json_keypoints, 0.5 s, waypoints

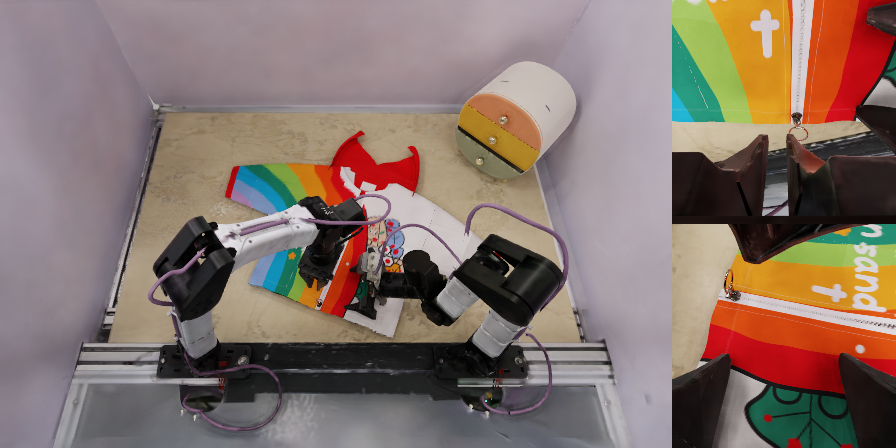R 167 -22 36, 16 93 -32, 99 -16 3, 86. L 167 59 71, 0 1 -100, -38 -92 -1, 16. Camera -148 16 971, 46 0 -89, 0 -100 0
{"right": {"points": [147.5, -133.7, 74.8, 114.8, -13.2, 34.7, 219.1, -30.1, 38.1]}, "left": {"points": [167.5, 58.1, 191.1, 159.9, 42.4, 71.0, 173.8, 75.8, 71.2]}}

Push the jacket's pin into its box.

{"right": {"points": [143.7, -138.9, 68.0, 111.0, -19.3, 25.2, 215.5, -38.0, 24.6]}, "left": {"points": [147.8, 45.2, 196.7, 139.7, 29.8, 76.6, 152.6, 63.0, 76.8]}}
